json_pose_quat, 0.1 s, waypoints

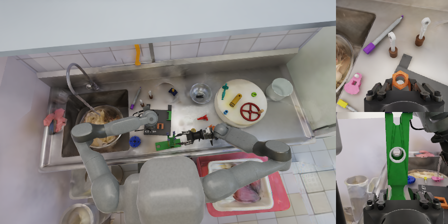R 282 -98 131, -7 96 -26, 100 7 0, 48. L 514 81 85, 48 14 -87, 27 -96 -1, 34. Camera 75 -44 1285, 34 -2 -94, -10 -100 -2
{"right": {"position": [0.282, -0.098, 0.131], "rotation": [0.445, -0.539, -0.582, -0.415], "gripper": 0.048}, "left": {"position": [0.514, 0.081, 0.085], "rotation": [0.041, -0.957, -0.131, -0.254], "gripper": 0.034}}

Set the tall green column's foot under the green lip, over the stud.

{"right": {"position": [0.279, -0.078, 0.125], "rotation": [0.445, -0.538, -0.582, -0.417], "gripper": 0.047}, "left": {"position": [0.514, 0.082, 0.085], "rotation": [0.038, -0.958, -0.131, -0.254], "gripper": 0.000}}
